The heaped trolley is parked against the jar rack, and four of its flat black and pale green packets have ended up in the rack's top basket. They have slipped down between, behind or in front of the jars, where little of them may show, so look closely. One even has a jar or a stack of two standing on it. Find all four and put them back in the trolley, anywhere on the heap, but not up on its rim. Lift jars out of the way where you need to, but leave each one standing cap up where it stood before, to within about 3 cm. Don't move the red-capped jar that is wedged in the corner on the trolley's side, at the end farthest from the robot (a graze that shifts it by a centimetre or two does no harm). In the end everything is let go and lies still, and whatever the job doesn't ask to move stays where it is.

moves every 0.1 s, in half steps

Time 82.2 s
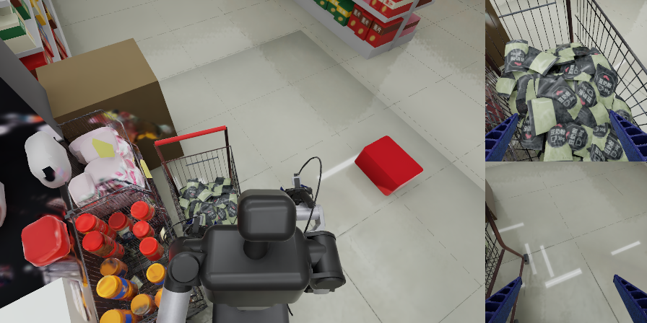C559 R566821403490560579599499514104e576783284 L455818355512557581599500485104e441756236

L475496500491496492500
L449492499483492485500
L415480504474488479500
L396476502466486473500
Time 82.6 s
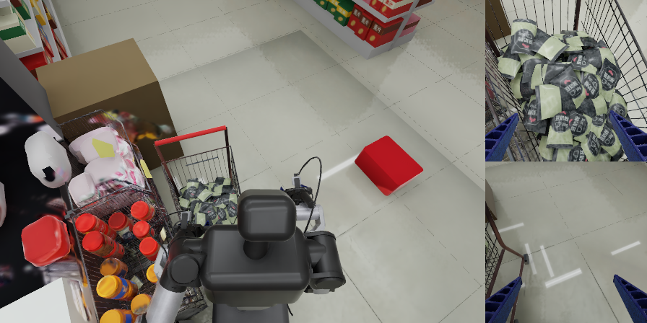C559 R566821403490560579599499514104e576783284 L444817353516568571598482494104e426753241

L384464499466480479500
L384462492466472486500
L394454483466466492500
L400446477468462498500
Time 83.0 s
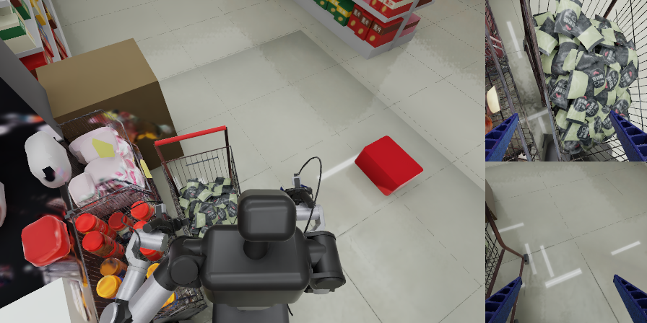C559 R566821403490560579599499514104e576783284 L422809350511583554593473523104e406743250

L412440473471462501500
L415438470472462505500
L414442468469462510500
L412444467468460510500
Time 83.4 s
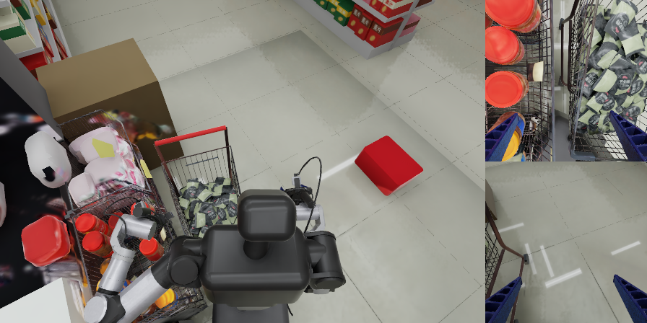C559 R566821403490560579599499514104e576783284 L405797342496594534583484554104e397733257

L423450474471466509500
L431458480476472510500
L452472486483480507500
L467480489489486504500
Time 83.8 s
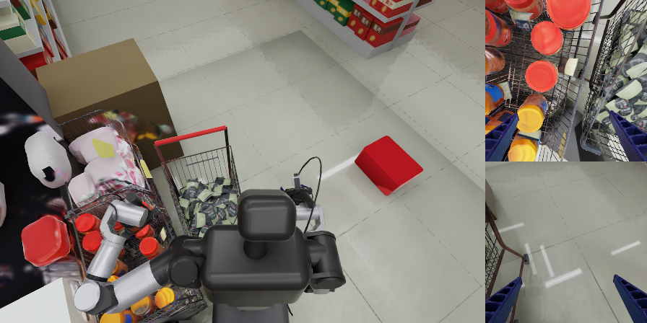C559 R566821403490560579599499514104e576783284 L393790338486598516572499570104e391725265

L484490495494494502500
L494496502e497482503
Le498486501
hold
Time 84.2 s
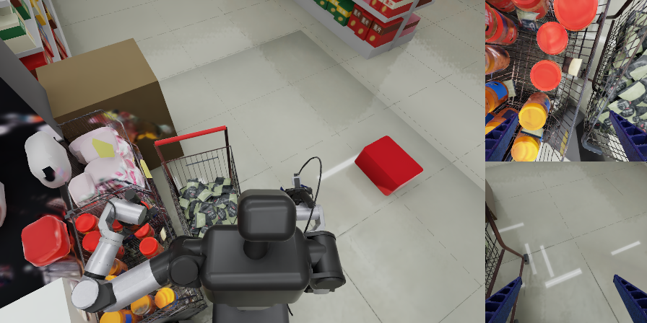C559 R566821403490560579599499514104e576783284 L391789338485598515571500571104e391723266

hold
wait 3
L487498485499484498500
L474498470499470496500
L461496458499456496500
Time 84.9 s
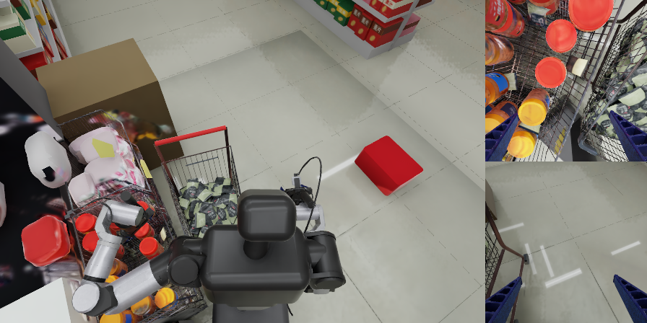C559 R566821403490560579599499514104e576783284 L388789334485598512559499581104e392723263

L455496451499448496500e514484466
L452496448499448496500e514474466
L451494444497448497500
L452494446499446496500
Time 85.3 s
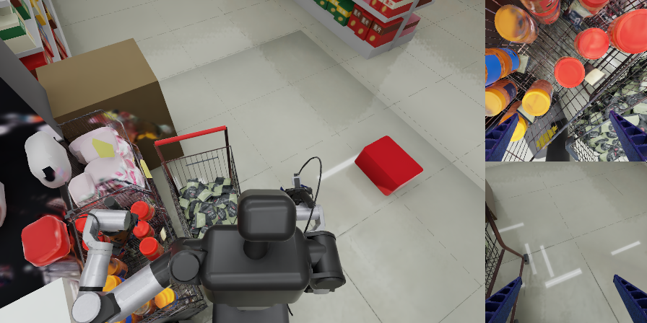C559 R566821403490560579599499514104e576783284 L379788323484599505524499597104e395720257

L452494448499446498500
L452496448497446499500e512472479
L454496447497446499500e511464482
L455494449498452501500
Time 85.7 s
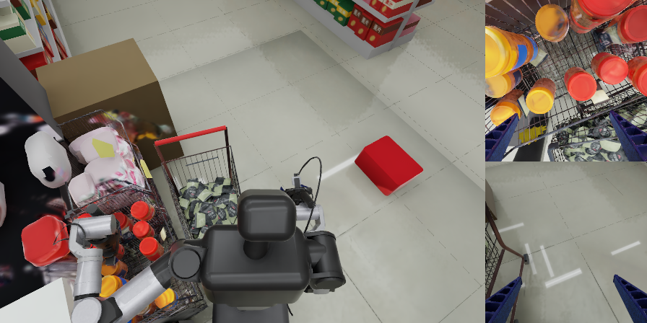C559 R566821403490560579599499514104e576783284 L370787314485599499489500599104e397717253

L461494458500458500500
L473496469500470500500
L481498479498480501500e503474497
L490500488498490501500e500474500
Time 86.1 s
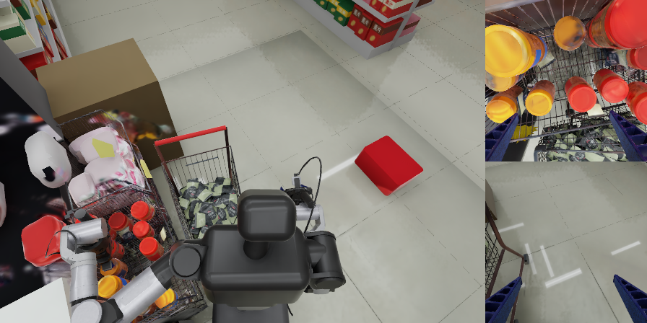C559 R566821403490560579599499514104e576783284 L364786307485599495466500594104e398715251

L496500493
hold
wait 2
L495508483497500505500
L489516464495500512500
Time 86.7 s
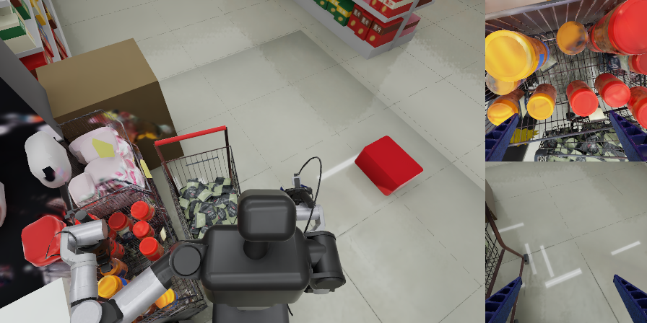C559 R566821403490560579599499514104e576783284 L363787304482598493466500594104e400714249

L485528438491500519500
L484534421489500526500
L486536416489500526500
L488536422491500524500
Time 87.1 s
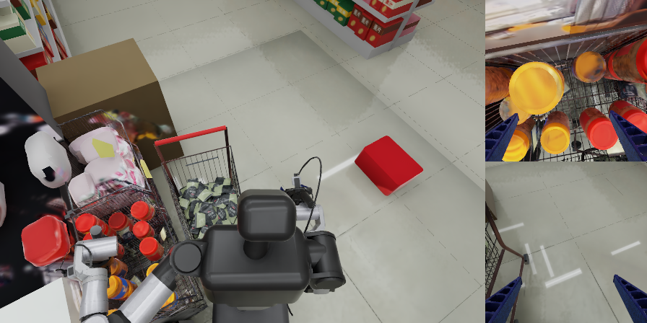C559 R566821403490560579599499514104e576783284 L358793289464592487465499594104e408715240

L490530434491500519500
L494526447492502515500
L495518464495502510500
L498514475496500508500
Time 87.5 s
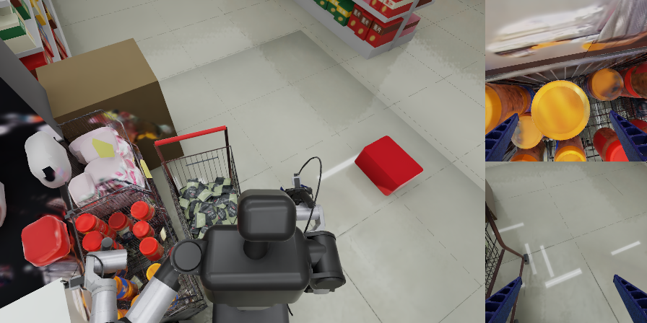C559 R566821403490560579599499514104e576783284 L357798280455588483466500594104e414716235

L498506488
L503504497
hold
hold
L499520498
